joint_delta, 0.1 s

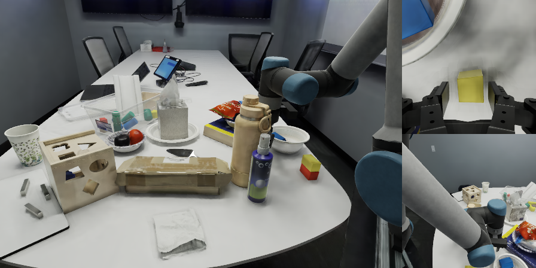R joints -219 -71 129 -149 -90 105, 432 -178 38, 2 -1 -100, -59 81 -2, 43. Camera 192 551 437, 51 -75 -43, -82 -57 2

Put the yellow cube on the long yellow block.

R499510505488500499501
